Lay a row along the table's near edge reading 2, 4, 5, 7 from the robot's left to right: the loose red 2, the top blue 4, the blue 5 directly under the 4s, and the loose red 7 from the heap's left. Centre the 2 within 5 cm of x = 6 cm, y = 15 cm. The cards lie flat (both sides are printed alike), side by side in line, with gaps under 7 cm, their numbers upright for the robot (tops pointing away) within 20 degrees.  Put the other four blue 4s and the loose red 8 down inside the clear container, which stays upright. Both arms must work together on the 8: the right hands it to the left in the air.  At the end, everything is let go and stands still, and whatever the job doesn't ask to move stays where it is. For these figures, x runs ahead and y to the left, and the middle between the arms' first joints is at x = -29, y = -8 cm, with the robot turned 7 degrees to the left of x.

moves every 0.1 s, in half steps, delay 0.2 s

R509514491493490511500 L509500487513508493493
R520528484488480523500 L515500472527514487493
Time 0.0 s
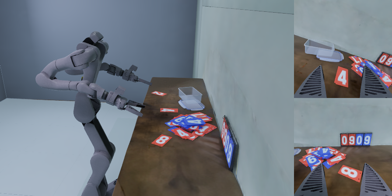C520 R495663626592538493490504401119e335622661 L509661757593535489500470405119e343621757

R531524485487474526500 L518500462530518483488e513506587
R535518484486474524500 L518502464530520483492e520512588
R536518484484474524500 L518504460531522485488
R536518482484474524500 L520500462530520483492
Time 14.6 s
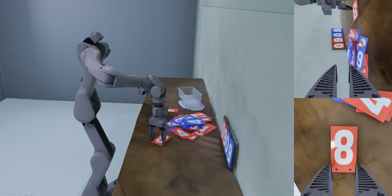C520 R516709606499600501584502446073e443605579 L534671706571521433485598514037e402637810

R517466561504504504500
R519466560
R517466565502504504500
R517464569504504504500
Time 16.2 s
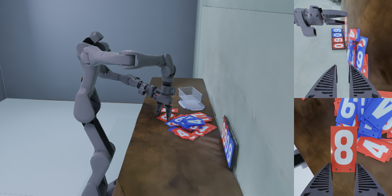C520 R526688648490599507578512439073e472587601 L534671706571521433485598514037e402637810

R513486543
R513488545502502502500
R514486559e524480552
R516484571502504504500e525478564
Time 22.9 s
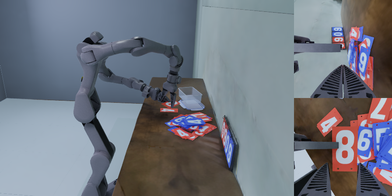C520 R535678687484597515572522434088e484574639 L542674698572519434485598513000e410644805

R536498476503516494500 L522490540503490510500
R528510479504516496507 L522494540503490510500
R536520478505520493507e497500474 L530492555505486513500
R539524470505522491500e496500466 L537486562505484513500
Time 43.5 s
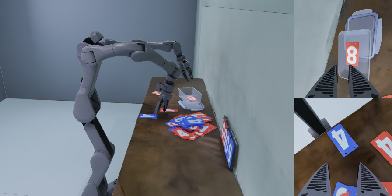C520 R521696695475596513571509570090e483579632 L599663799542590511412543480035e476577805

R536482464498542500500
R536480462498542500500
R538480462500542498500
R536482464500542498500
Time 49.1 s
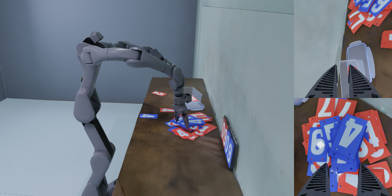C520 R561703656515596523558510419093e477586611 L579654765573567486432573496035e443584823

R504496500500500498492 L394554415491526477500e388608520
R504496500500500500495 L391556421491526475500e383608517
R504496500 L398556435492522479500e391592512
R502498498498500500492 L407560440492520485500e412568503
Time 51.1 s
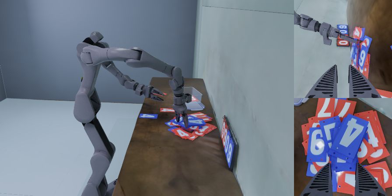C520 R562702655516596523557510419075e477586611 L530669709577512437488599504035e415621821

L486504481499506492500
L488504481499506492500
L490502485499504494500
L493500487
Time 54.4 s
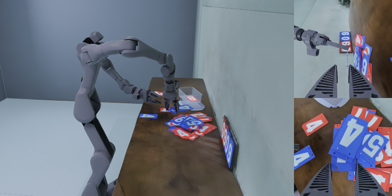C520 R543683671512596525578507438075e472570603 L524671701573504432497600502035e415627818

R478486516500488498500
R478488516500490498500e495502492
R480488518500492498500e497504492
R481498508498494500500
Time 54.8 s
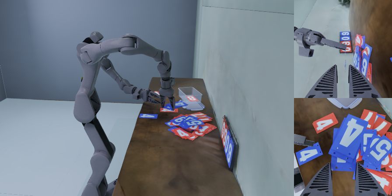C520 R537680675510596526583506445075e471567602 L524671701573504432497600502035e415627818

R486502503
R490500503
R490498505500496500500
R490496505
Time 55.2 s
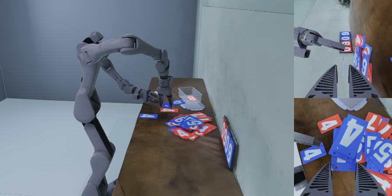C520 R534678678510596526586505448075e471567602 L524671701573504432497600502035e415627818

R492496505500496498500
R493496507
R495494507500496498500
R497494506
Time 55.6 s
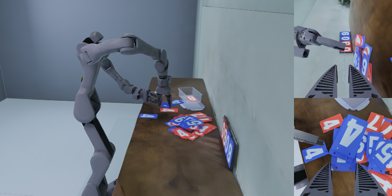C520 R532678679510596526587505450075e471566601 L524671701573504432497600502035e415627818

R498496504
hold
hold
hold
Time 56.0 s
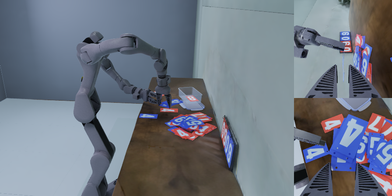C520 R531678680510596526587504451075e470566601 L524671701573504432497600502035e415627818

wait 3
L513500487
L523502475498502502500
L527500475
L520498484
L517498486500500500495
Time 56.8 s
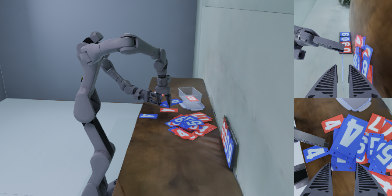C520 R531677680510596526587504452075e470566601 L525671698572504431497600502035e416629816

L515502486500502502495
L513502489
L511502491
L509502493
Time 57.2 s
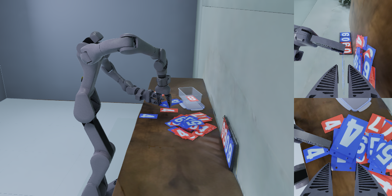C520 R531677680510596526587504452075e470566601 L529671695572504430496600502030e419632814

L509502493
L509502491
L507502491498502502500
L506502495498502502495
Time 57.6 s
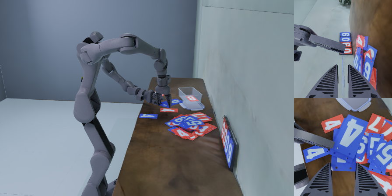C520 R531677680510596526587504452075e470566601 L531671693572504430496600501030e420634813

L504502500500500502495
L500500500500500500492
L500500500500498500492
L500500502500498500492
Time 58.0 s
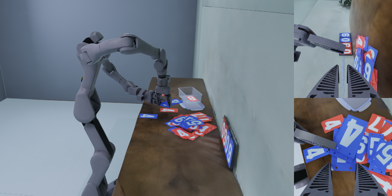C520 R531677680510596526587504452075e470566601 L532671692571504429496600501023e421634813

L500502502500500502493
L500504502500500502494
L502500500500500500495
L502498500500500500495
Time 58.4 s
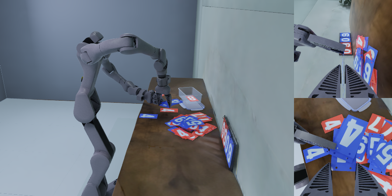C520 R531677680510596526587504452075e470566601 L532671692571504430495600501010e421634813

L500500500500500500495
L500500500500500500495
L500500500500500500495
L500500500500500500506
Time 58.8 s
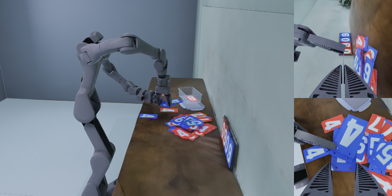C520 R531677680510596526587504452075e470566601 L532671692571504430495600501006e421634813

L500500500
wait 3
R500500500500500500516
R500500500500500500516
R500500500500500500510
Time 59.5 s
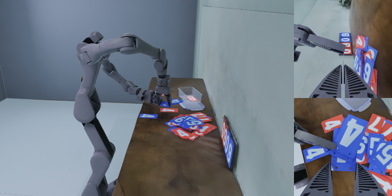C520 R531677680510596526587504452078e470566601 L532671692571504430495600501006e421634813

hold
hold
hold
hold
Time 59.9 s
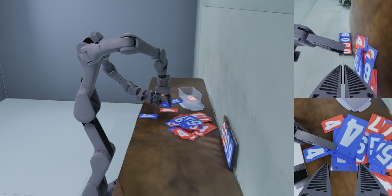C520 R531677680510596526587504452089e470566601 L532671692571504430495600501006e421634813

R499474492
R498450484
R524462477502512500500 L519492524503494508500
R546488477504522500500 L535484548503488514500
R536502484502520502500 L526488539503490512500
R529512489502518504500e511526505 L522494540505490513500
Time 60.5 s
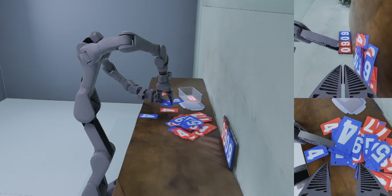C520 R535670677512596527585504447089e469563600 L535670696573507432492600502006e420632814

R535518488502522502500e513532507 L534488553506486515500
R535526484502524502500 L538488556506486517500
R519520490500514502500 L522496534503492512500
R525520491502516502496 L524494536503490512500
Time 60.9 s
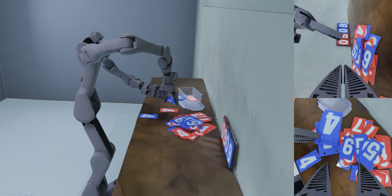C520 R544671674517595526576505435089e470567601 L542667705577517439481598504006e420627818

R539526490504522502500 L536490552506486517500
R547530489502524502500 L540484558506484517500
R528522495502514502500 L524492536503490512500
R522522496502514500500e507530507 L526492537503490512500
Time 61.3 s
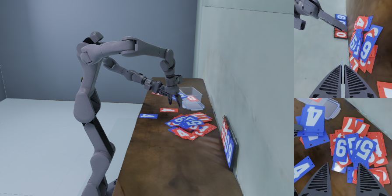C520 R552675671521595525566506425085e472571603 L550665715580527446471595505006e421622820

R531526493502520500500 L538488552506486515500
R531538487502524502500 L544482558506484517500
R516526496502514502500 L528486535503490510500
R522526498502514502500 L530484537503490510500
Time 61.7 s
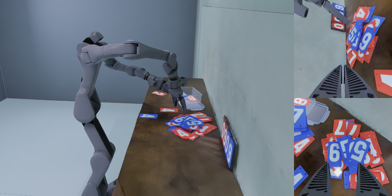C520 R560678669525594523556506417085e474576605 L556664724580538454460591505006e423619821

R535530492504522500500 L538490550506484517500
R539536492504524500500 L546480557506482517500
R541542490504526500500 L546478555506484517500
R547546491502528500500 L549482559506482519500
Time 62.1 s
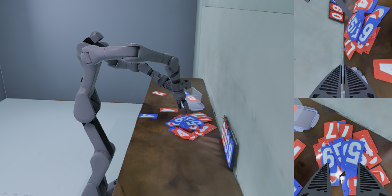C520 R567682666529593521544507411085e476580607 L563663733579549463449586504006e428617821

R541546492502524500500e511552531 L546480555506482515500e553488492
R534542496502520500500e509550529 L550474557505482513500
R527550489502520502500 L551480559506482517500
R527544493502518502500 L553474561506482515500
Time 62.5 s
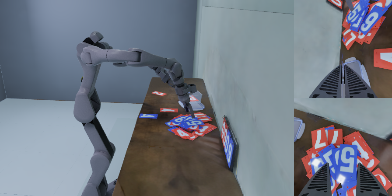C520 R578689663534592517527507404085e478588613 L571663744575561474437577501006e438614820

R514528498502510502500 L555470560505482513500
R499514506 L553476565506482515500
R495506509 L557472564506482515500
R495506507 L541474540503490506500
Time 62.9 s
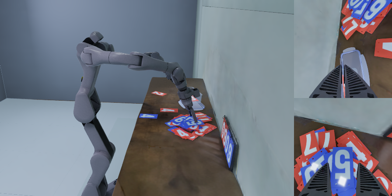C520 R583694661536592514518508402085e479594618 L579664756567573485426567497006e450610817

R495506507 L540472538503490506500e537460492
R494506505 L540494550504486516500e550452482
R496504504 L556470568505482513500
L541470544503488506500
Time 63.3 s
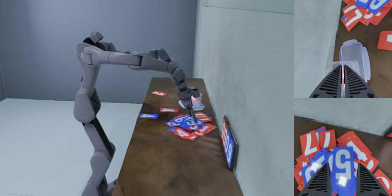C520 R583695661535592514518508402085e479594618 L586665766559580493420559493006e459604814

L538480536503490508500
L537496546505488513500e545454473
L543486544503488510500e545446473
L545468541502490504500
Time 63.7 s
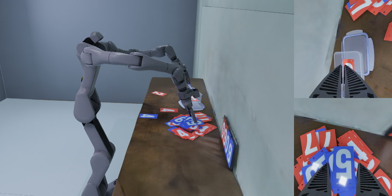C520 R582695661535592515518509402085e479594618 L593664776551586501415551487006e468598809

L526478521
L518490514500496504500
L514498521503496506500e522464482
L516494518503496506500e520458484
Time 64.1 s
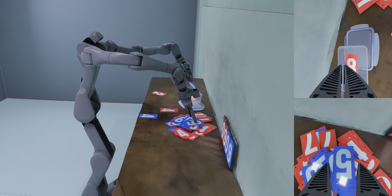C520 R582695662535592515518509402085e479594618 L599662783547588506414547483006e475591805

L524476521
L520484514500496500500
L511498509
L507498507500498502500e511472489
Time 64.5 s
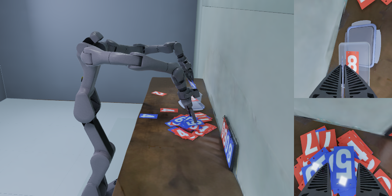C520 R582695662535592515518509402085e479594618 L601662787544590508412544481006e479586802

L505500510502498504500e511466487
L516480516
L515486510500496500500
L506498503
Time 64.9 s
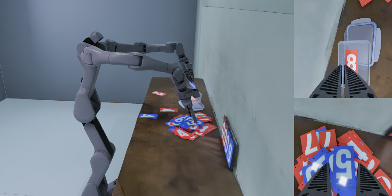C520 R582695662535592515518509402085e479594618 L602664788541591509411542481006e481582800

hold
hold
hold
hold
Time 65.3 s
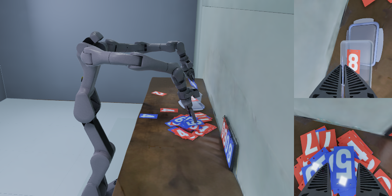C520 R582695662535592515518509402085e479594617 L603662790541591510412542479006e482581798

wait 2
R500514500497500492500 L500522500500500500508
R500528502493500487500 L500546500
R498530498493500487500 L500566500
R497526494495500488500 L500570498
R497520490495500494500 L500566498
R497514490 L500558498e502512496
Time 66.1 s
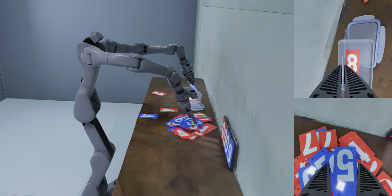C520 R583698663542590512518505402085e477596614 L604669790541591510412542479006e482584797

R499510492 L500542498e502504498
R501510492 L504524502
R501510490 L504522502
R501508492 L500522500
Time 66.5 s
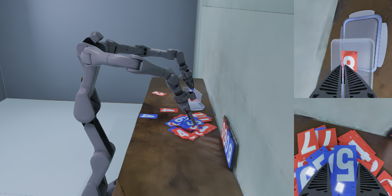C520 R582701663544589511518504402085e477597612 L603681790540591510411542479006e483587796

R499506494498500500495 L500518498
R499504494498500500495 L500518498
R499504492 L500516500
R499504492498500500495 L496512498500500498514
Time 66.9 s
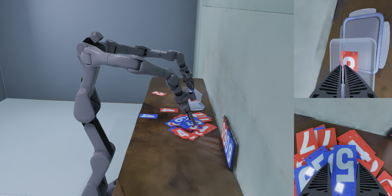C520 R582701663544589511518503402082e477598612 L604684790541591510412542479006e483589796

R499504494498500500495 L492510497500500498512
R499504494 L490508501500500500507e497492506
R500502496 L492506503500500500519e498490504
R500502496 L500494504502498498519
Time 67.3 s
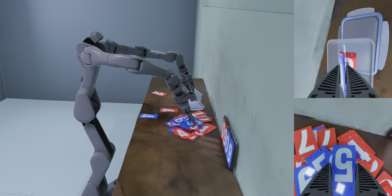C520 R582702663544589511518503402076e477598613 L602687789541591509411542480017e483590796

R500502496 L496500502500498498510
hold
R500500496500500500495 L498502504
R500500498500500500495
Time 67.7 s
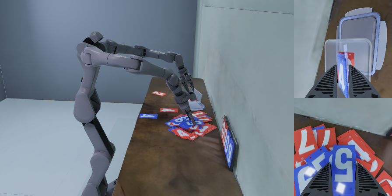C520 R582702663544589511518503402076e477598613 L601688788541591509411542480035e482589797

R500500496500500500495
R500500498500500500495
R500500498500500500495
R500500498500500500508
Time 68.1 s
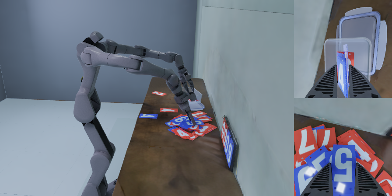C520 R582702662544589511518503402073e477598612 L601688789541591509412542480035e482589798

hold
hold
hold
R496482498 L494478499
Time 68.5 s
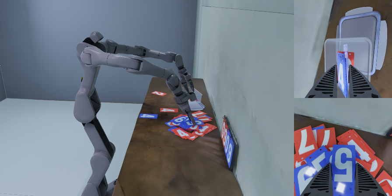C520 R582702662544589511518503402073e476597612 L601688789541591509412542479035e482588798

R494462501 L490456497
R483458508500482500500 L490438499
R475460515502466500500 L490430501
R471470511500466500500 L485428510502498500510
R475472511500470498500 L478426518500496502510
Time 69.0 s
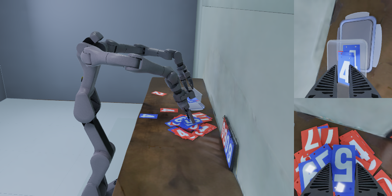C520 R579698663542590514527503404073e476594609 L598680788541591509411542479035e480585800

R479476510502476498500 L482440518500496502506
R481478508502480500500e490492483 L469474531500490504510
R481480510500478500500e492494485 L452500543499486508509e480476518
R477482513502476500500 L443512552499484510505e478476520
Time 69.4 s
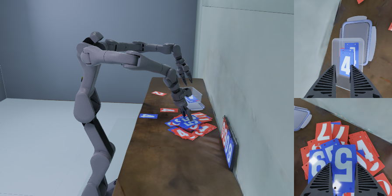C520 R573694665538590522546502411073e473589604 L594668791539591510412540476046e477580804

R485484512502484500500 L474492539498490502500
R489482507502484500500 L470500535498490504510
R483482510500478500500 L454514541497486508510
R481480510500478500500 L445520548497484510505
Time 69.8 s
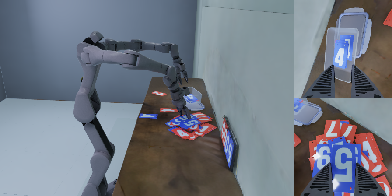C520 R569693667535590527557502418073e472588601 L586670798534593512412536469052e474577807

R489482509502484498500 L459516535499490508500
R491482509502484498500 L457520533497490508508e485486512
R485482512502480500500 L448526540495488509508e479486514
R481480514502476498500 L459510551496486504505
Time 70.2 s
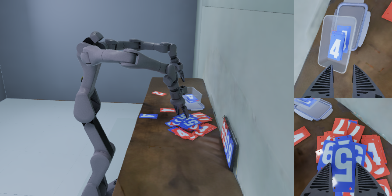C520 R564691668530590532570502428073e471586600 L576674807526596513413529460062e470577810

R491482511502484498500 L470508535498490504500
R489482511502484498500 L463518532499490506509
R483484512500478498500 L450528538497488508509
R479482514502476500500 L443534546495486511505
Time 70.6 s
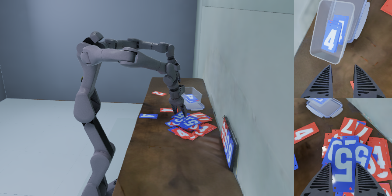C520 R559690669525590536579503439073e470584598 L568677815522597512416525452069e466575813

R489482511502484500500e495502494 L459524533497490506500
R489482511502484498500e495502494 L459526533497490506509
R475490513502480500500 L454530539495486509509e489494507
R473488515502476500500 L449534548495484509505e489494507
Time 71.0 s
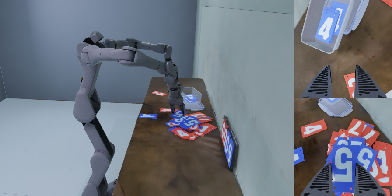C520 R556688671520590538586502449073e469583597 L560682822517598511419520446075e463576815

R489484511502484498500 L479508530496490502500
R487484511502484498500 L473516531496490504500
R479486512500478500500 L460528537495488507500
R475484515502476500500 L446538544493488507500
